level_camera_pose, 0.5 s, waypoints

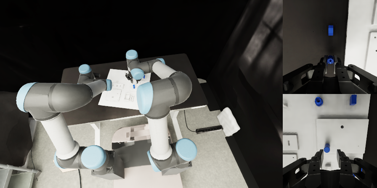R -78 972 733, 0 100 0, 99 0 -14, 29. L -395 1039 681, 0 100 1, 99 1 -14, 12. Camera 1076, -2 85 53, 100 2 0
R481743433500600500599500486029 L401760420500600501599501486012

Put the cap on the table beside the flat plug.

R478746433500600500599500486029 L401762419500600500599500486025
